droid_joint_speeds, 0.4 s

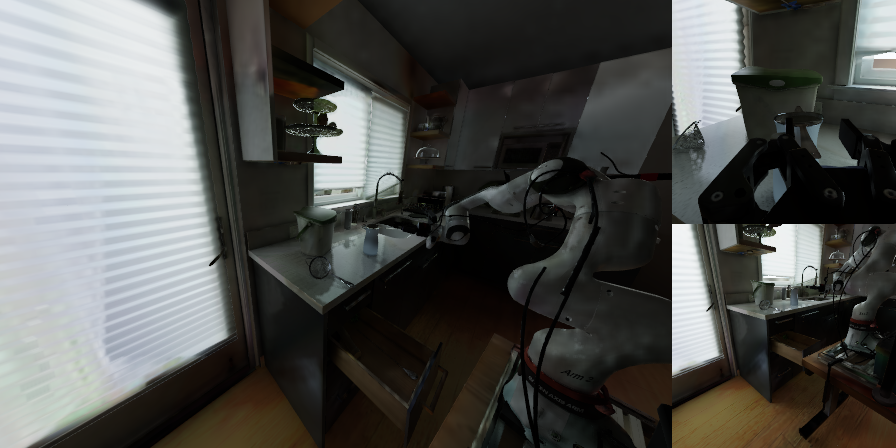R joints -86 37 51 -113 84 112 39, 641 -225 183, 78 62 10, 62 -78 0, 50. Camera 63 627 469, 76 -58 -29, -60 -80 3

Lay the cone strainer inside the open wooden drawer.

[0.03, -0.21, 0.04, 0.03, -0.33, -0.03, -0.31, 0.43]
